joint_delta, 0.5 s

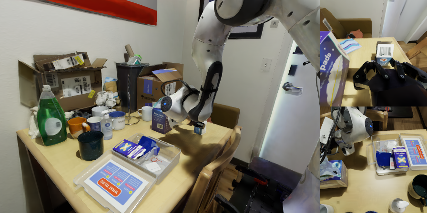R joints 0 41 -16 -118 -76 132 -32, 495 -311 52, -9 -83 -55, -100 9 4, 51. Camera 127 490 451, 61 -73 -32, -76 -65 5

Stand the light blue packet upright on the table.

R509529489517472490544479
